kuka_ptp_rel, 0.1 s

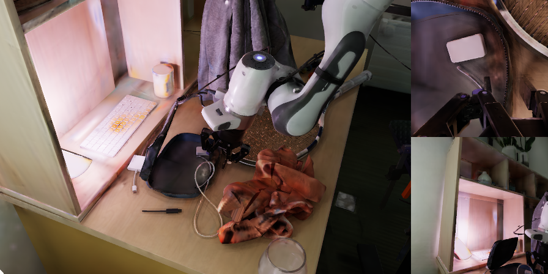R joints -10 40 4 -111 -22 165 -64, 669 -47 24, 25 -6 -97, -94 21 -25, 38. Camera 648 722 761, 5 -76 -65, -100 -7 0

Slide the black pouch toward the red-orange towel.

PTP_REL {A1 0.01, A2 -0.04, A3 -0.03, A4 -0.04, A5 0.15, A6 0.12, A7 -0.03}
GRIP(37.6)
